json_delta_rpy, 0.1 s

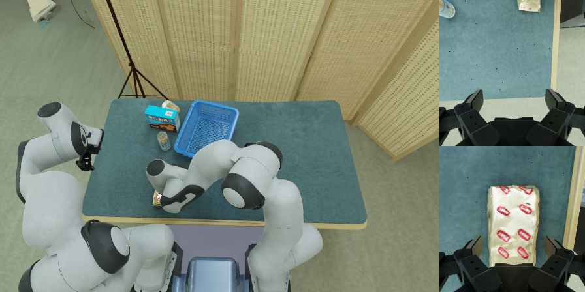R 265 214 53, -1 -1 -100, -100 -4 1, 85. L 325 484 318, 0 0 -100, -100 1 0, 85. Camera -120 -33 1264, 48 2 -88, 4 -100 0

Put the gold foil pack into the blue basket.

{"right": {"position": {"x": 0.1, "y": 0.3, "z": -7.0}}}
